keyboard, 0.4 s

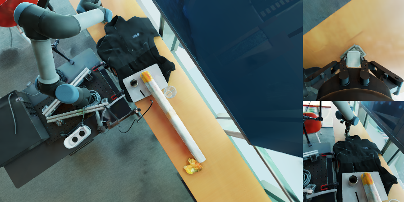R -396 1270 796, 0 100 0, -4 0 100, 40. Camera 1302, 0 100 9, 100 0 0

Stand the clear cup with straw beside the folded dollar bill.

> r2 z13
